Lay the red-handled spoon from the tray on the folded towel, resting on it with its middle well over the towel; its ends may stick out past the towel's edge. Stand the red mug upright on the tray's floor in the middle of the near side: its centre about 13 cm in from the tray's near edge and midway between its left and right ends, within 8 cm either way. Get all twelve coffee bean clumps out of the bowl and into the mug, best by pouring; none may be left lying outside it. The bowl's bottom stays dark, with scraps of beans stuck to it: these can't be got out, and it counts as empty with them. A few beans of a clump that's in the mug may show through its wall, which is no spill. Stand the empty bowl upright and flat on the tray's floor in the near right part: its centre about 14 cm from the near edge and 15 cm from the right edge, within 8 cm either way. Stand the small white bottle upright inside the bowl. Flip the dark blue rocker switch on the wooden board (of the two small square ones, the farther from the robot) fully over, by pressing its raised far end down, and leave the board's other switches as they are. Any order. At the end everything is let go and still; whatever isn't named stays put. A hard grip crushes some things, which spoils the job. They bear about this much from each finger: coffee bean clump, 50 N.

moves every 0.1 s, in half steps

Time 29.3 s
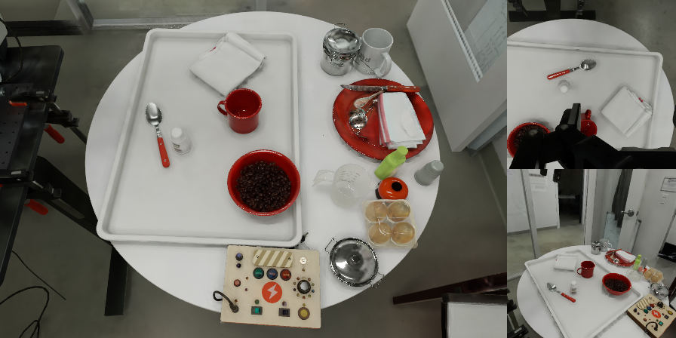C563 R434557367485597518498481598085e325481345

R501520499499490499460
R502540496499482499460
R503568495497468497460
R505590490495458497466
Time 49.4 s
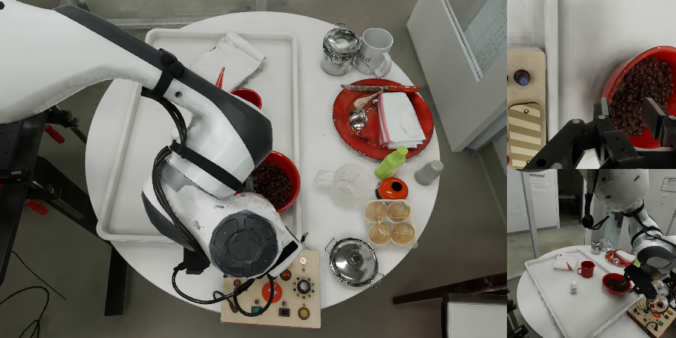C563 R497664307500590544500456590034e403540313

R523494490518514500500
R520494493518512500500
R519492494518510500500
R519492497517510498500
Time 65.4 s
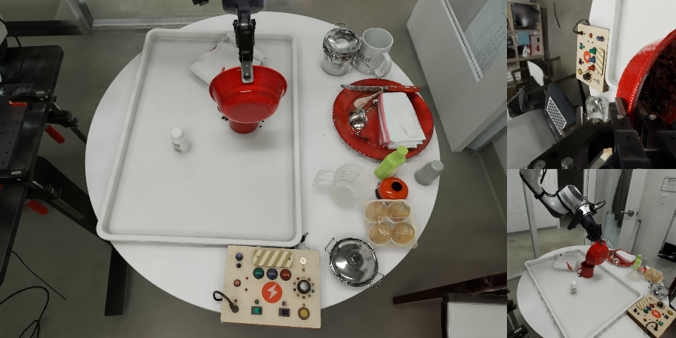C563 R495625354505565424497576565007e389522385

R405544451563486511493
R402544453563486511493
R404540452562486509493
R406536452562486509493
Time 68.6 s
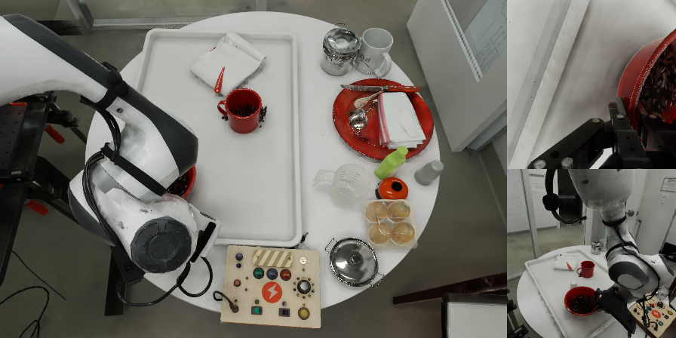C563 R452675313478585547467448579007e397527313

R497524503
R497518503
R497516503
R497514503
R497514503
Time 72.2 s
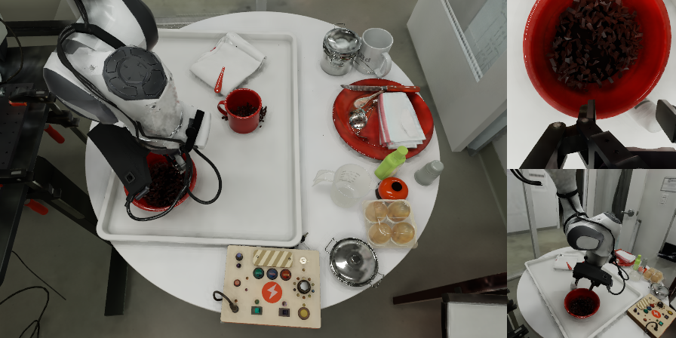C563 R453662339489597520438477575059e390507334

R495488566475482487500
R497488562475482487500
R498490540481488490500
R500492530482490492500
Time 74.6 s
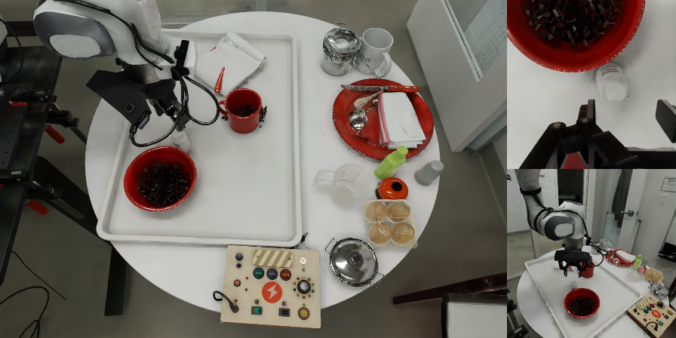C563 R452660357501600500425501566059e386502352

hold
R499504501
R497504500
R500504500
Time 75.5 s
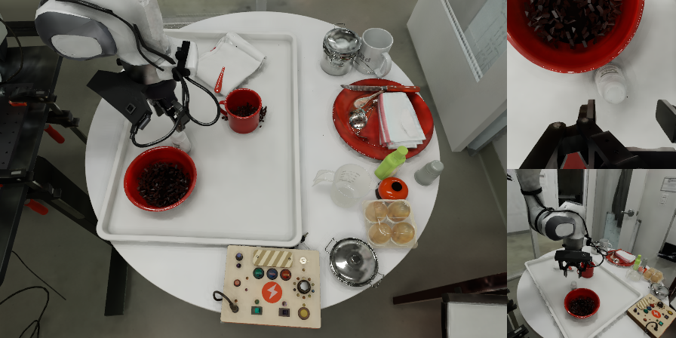C563 R452660357499600500425500566059e387503352

hold
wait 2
R503526497
R504546496
R506560495
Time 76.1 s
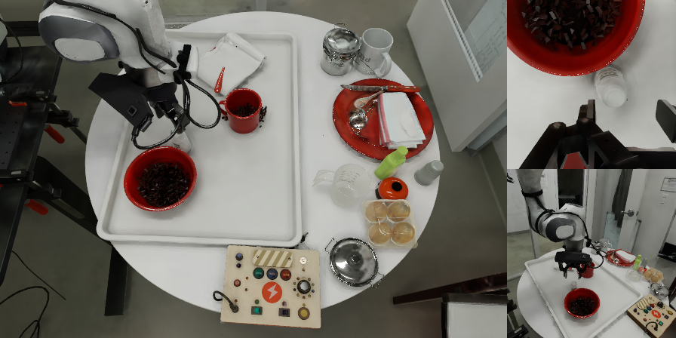C563 R451663357498600500425499566059e388505352

R509562495
R512556495
R511546498
R511536498502500493500
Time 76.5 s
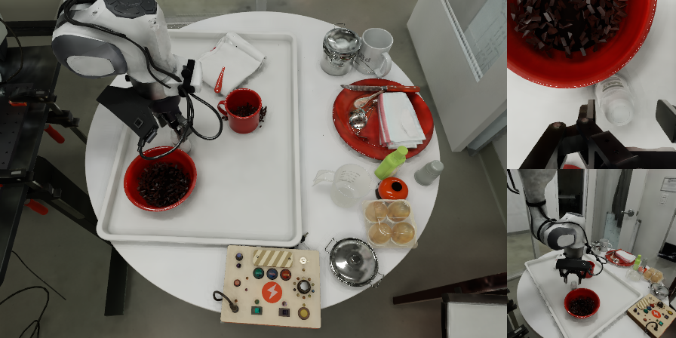C563 R451671356497600499425499566059e393510353

R510528499502500493500
R508522500
R508520500
R508518500
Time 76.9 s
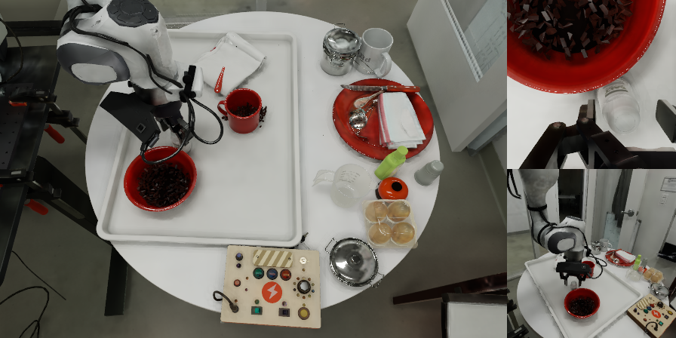C563 R452674356498600499425499566059e396513353

R508520500
R507516502
R507512502
R507506502
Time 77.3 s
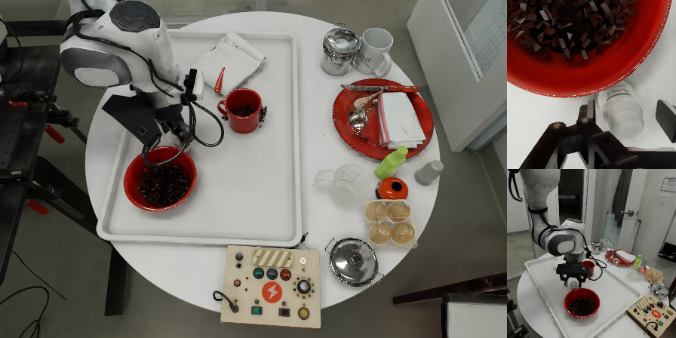C563 R452676356498600499425499566059e397514353

R508502503
R507500502
R507500502
R503502503
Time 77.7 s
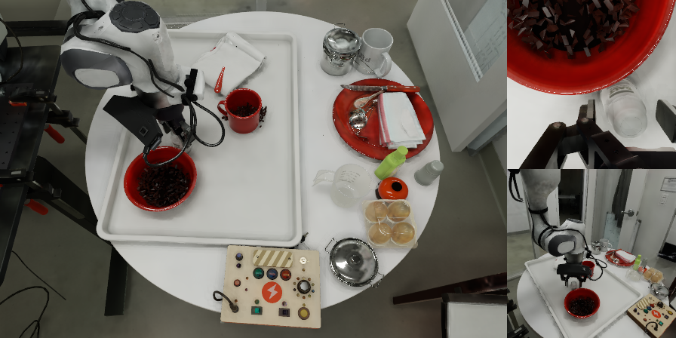C563 R453676356499600499425500566059e397515353

hold
hold
hold
R497498500
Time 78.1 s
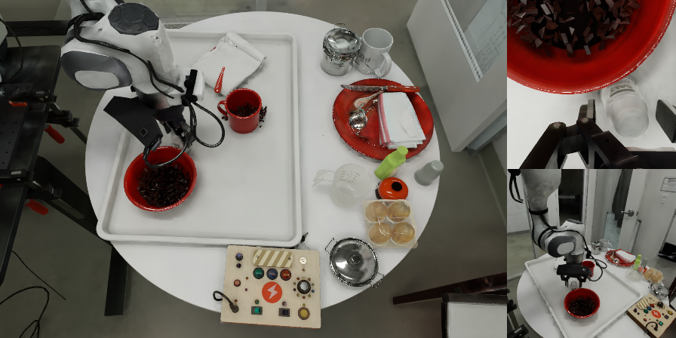C563 R453677356500600500425500566059e397515352

R496496498
R496496498
R496496498
R497496500
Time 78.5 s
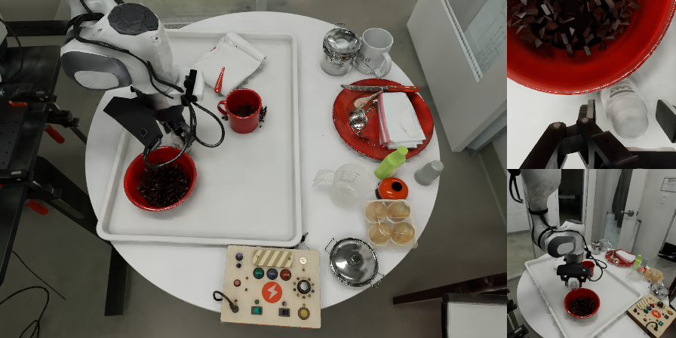C563 R453677356500600500425500566059e397515352

R497496500
R500496500
R500496500
R500496500500500500460
R500496500500500500460
R500496500500500500460
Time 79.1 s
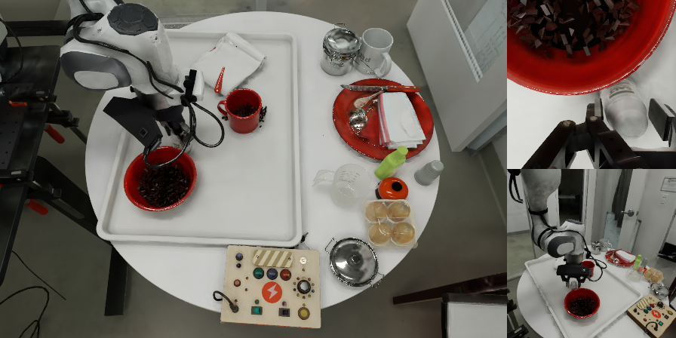C563 R453677356500600500425500566042e397515352

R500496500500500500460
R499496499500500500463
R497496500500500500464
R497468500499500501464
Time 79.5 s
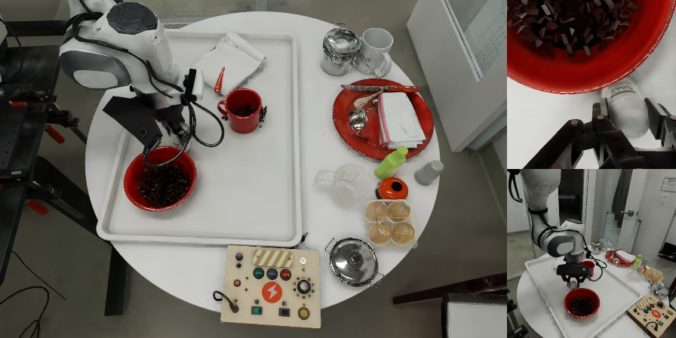C563 R453676356501600500425500566036e396514352

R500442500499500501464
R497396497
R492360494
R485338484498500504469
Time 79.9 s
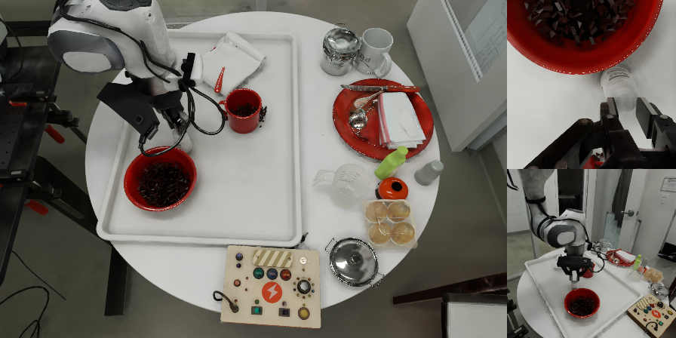C563 R455663356502600500425501566018e389506351

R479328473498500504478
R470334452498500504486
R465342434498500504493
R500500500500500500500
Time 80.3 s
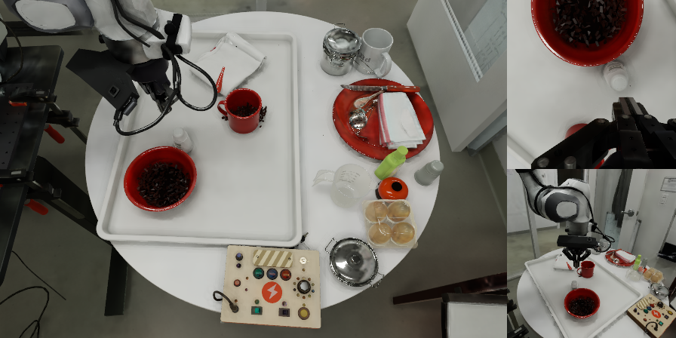C563 R454640351502600501425501566000e374493348

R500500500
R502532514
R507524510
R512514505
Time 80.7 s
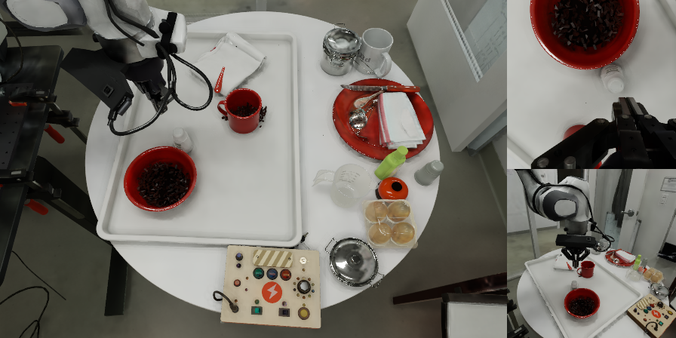C563 R452641351501600501425500566000e372492348

R515510505
R515510505
R516528509499502499540
R517546517499502501540
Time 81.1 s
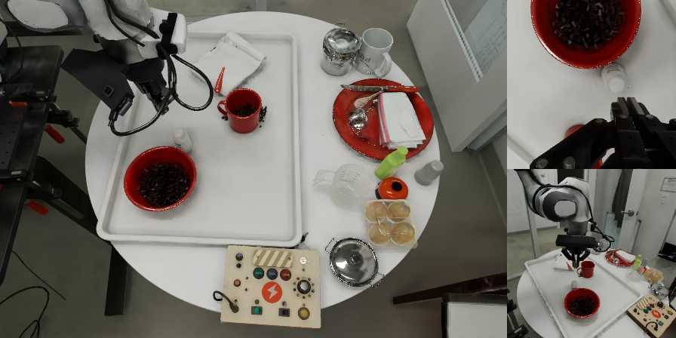C563 R452642351502600501425501566007e373493348

R517566522499502501540
R520576525499502501540
R521574524499502501537
R520556520499504501528
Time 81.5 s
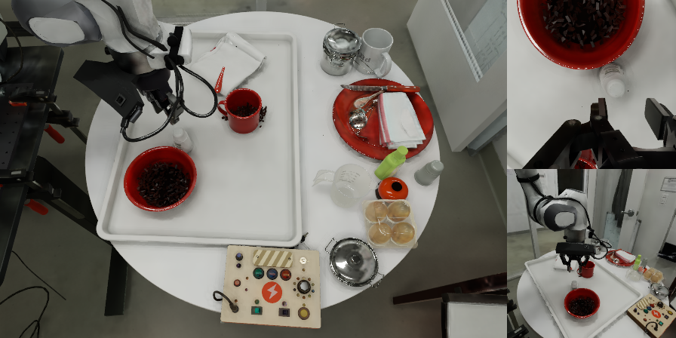C563 R452651354501600501424500565044e380497349

R520546517499504501519
R520538514499504501510
R519534515
R518532514
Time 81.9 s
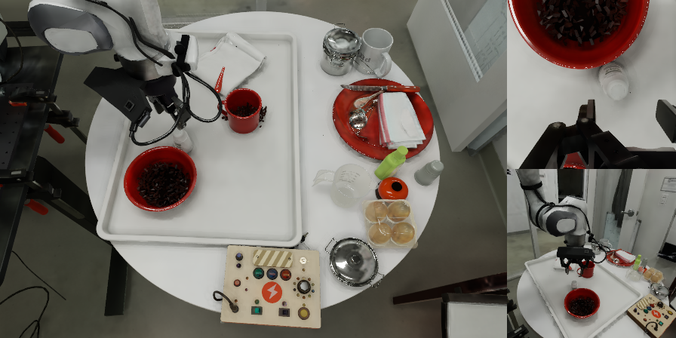C563 R453656355501600501424500565059e384500350

R515530514
R513528512
R513528512
R515528511
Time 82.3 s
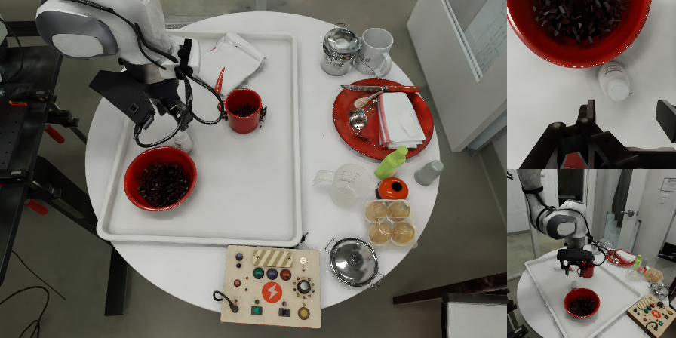C563 R454659356501600501424500565059e386503351

R514524509
R512518508
R512512508
R511508506
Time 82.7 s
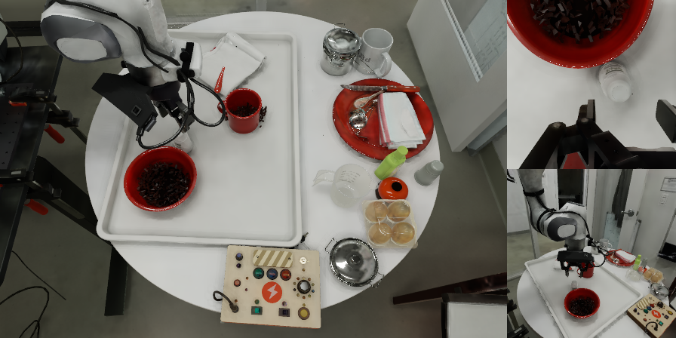C563 R454661357501600500424500565059e388504351

R511506506
R508506506
R505506503
R503504500
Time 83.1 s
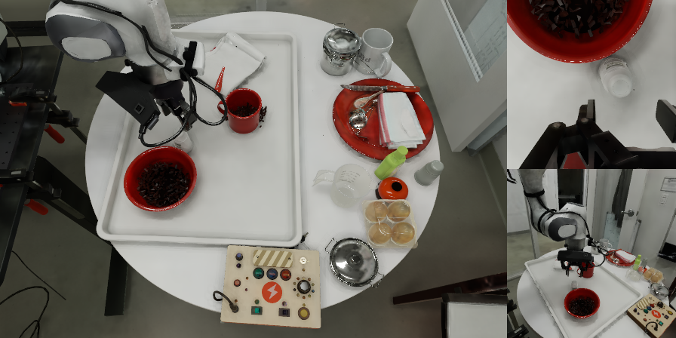C563 R455661358501600500425500566059e388505352

R500502497
R499500496
R499498496
R499498496
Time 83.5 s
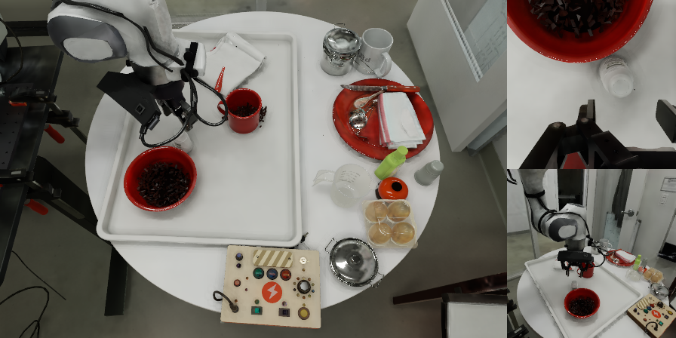C563 R456662358501600500425500566059e389505352

R499498496
R499498496
hold
hold
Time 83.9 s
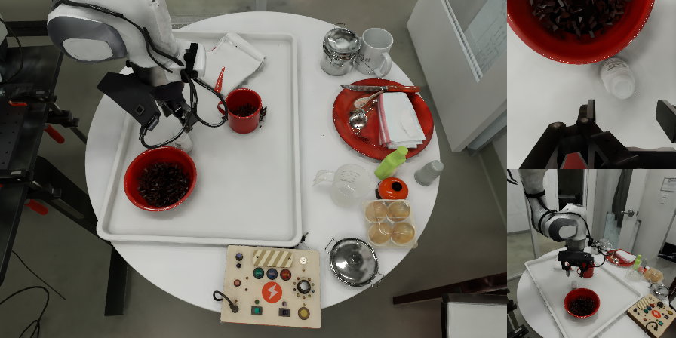C563 R456662358501600500425500566059e389505352

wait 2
R495522507
R494540511
R492554512499500501500
R498560510
R504556507
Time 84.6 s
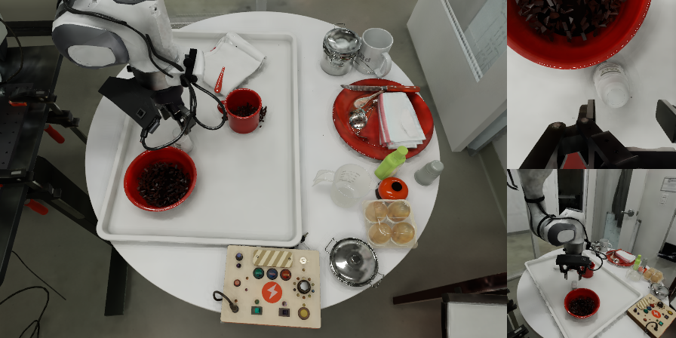C563 R454667359499600500425500566059e392508353

R508548503
R510540499
R510532499
R508526500
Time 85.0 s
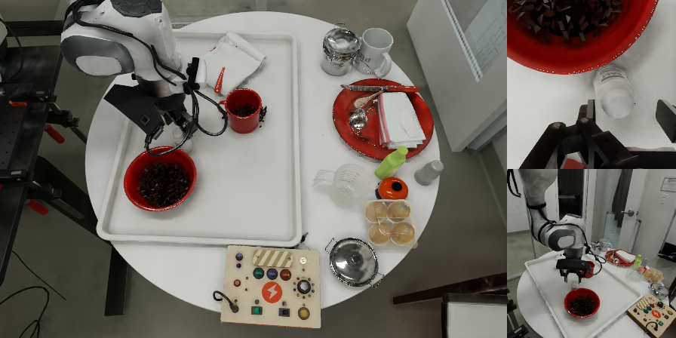C563 R454673359499600499425500566059e395512354

R508524500
R507524502
R507524502
R506520500
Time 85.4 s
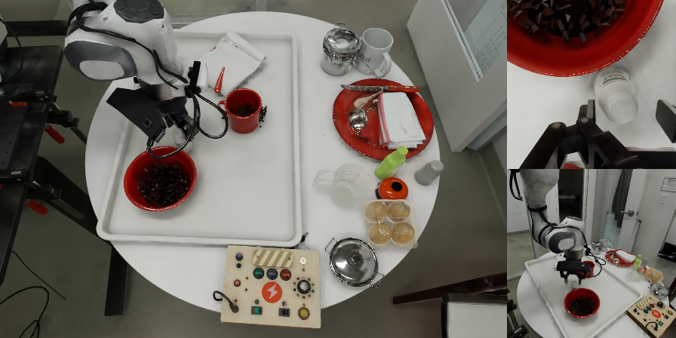C563 R454675359499600499424500566059e396514354

R506516500
R507510502
R507508502
R504506502
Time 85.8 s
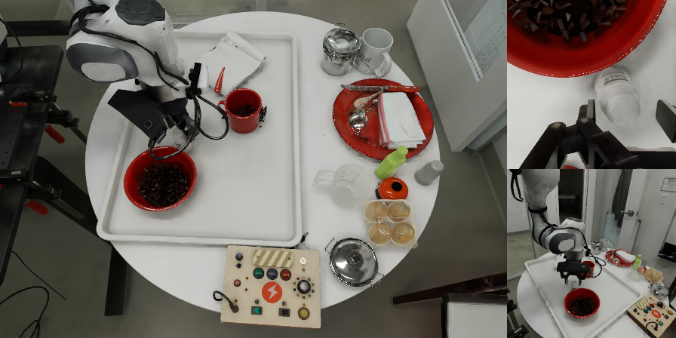C563 R454676359499600499425500566059e397515354

R504506502
R501506501
R501506501
hold
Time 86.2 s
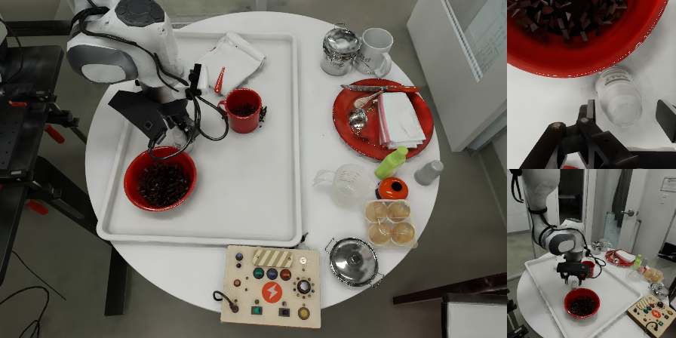C563 R454677359500600499425501566059e397516354

hold
hold
hold
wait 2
R499498501501500501460
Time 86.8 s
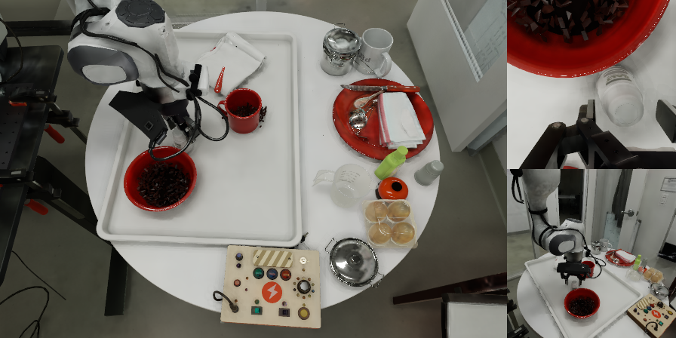C563 R455677359500600499425501566058e398516354

R499498501501500501460
R499498501501500501460
R499498501501500501460
R499498499501500501463
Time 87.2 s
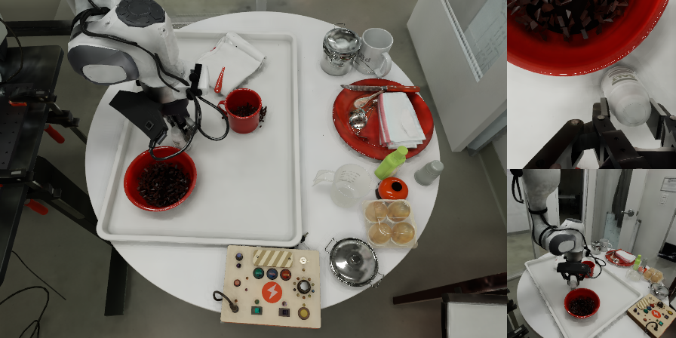C563 R455677359500600499425501566036e398516354

R499498499501500501465
R499472499500500500465
R497446500500500500465
R496404496
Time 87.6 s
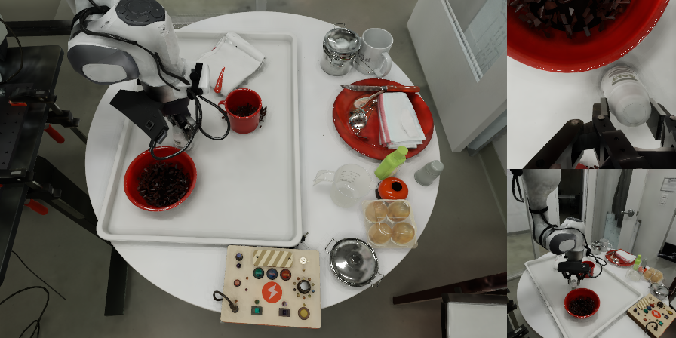C563 R456675359501600500425501566036e396514353

R488368489
R472376460
R460396434
R449428419
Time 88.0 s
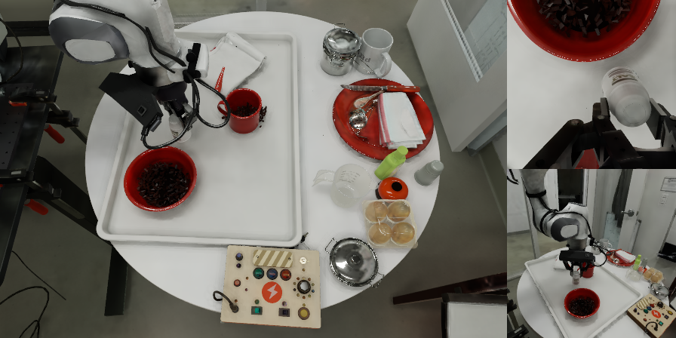C563 R457660355502600500426501567036e388505350

R446458406
R447478405498496504490
R451486412498494504490
R462488437500494503490
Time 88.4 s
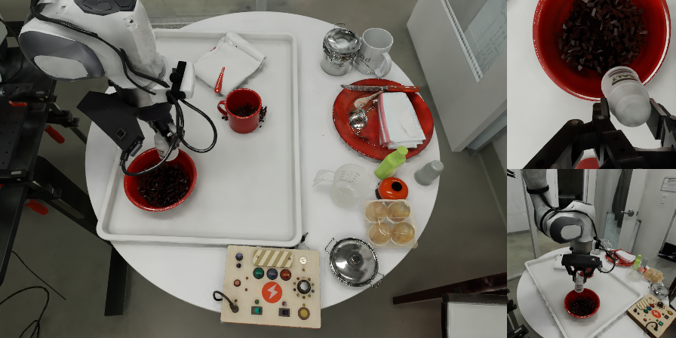C563 R452658341500600500426500568036e385501344

R469492447
R473494457
R477496462
R478496466
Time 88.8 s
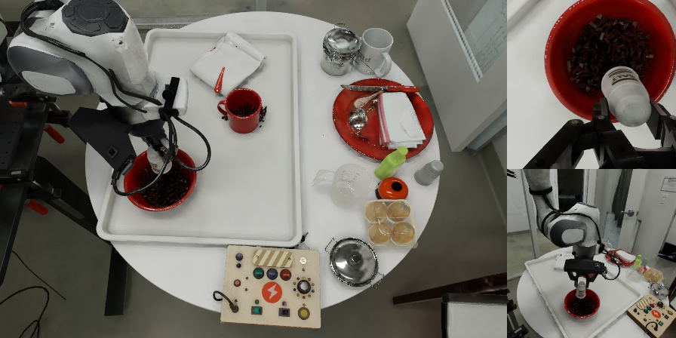C563 R449658334499600500426499567036e384501341

R482496471
R484496476
R487498479
R487498482
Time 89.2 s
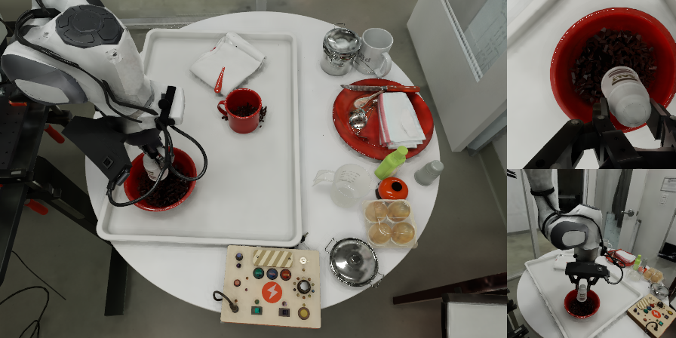C563 R448659331498600500426499567036e384501339

R488498481
R488500481
R491498487
R492498491
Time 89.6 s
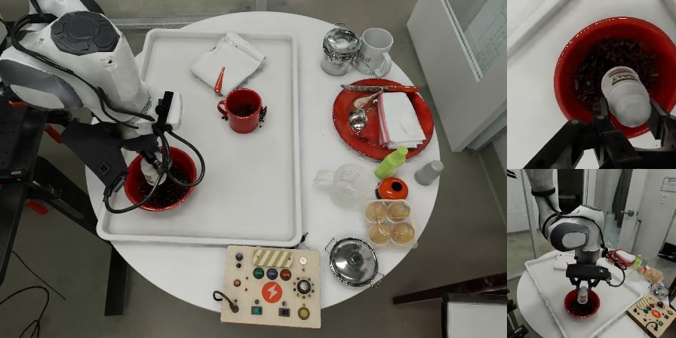C563 R447659328498600500426499567036e384501338

R495498497
R494498500
R494498500
R494498500
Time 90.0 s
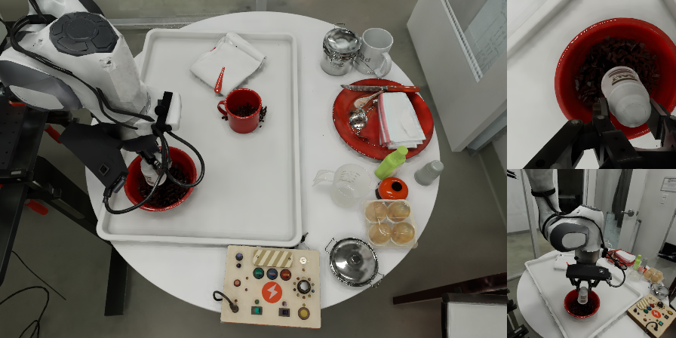C563 R447659328499600500425499567036e384501338

R494498500
R494496500
R497496500
R499494499
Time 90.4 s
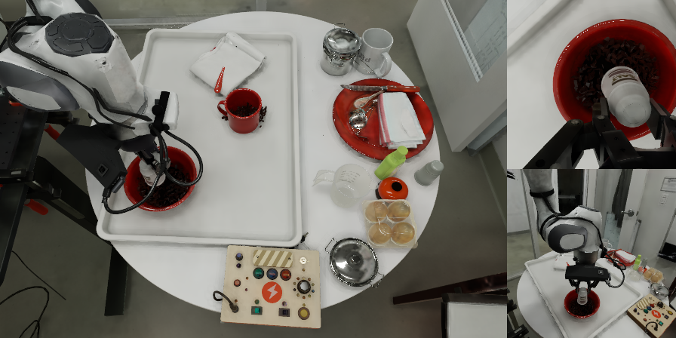C563 R446659328500600500424500566036e384501338

R500494500
R500494500
R499496499
hold
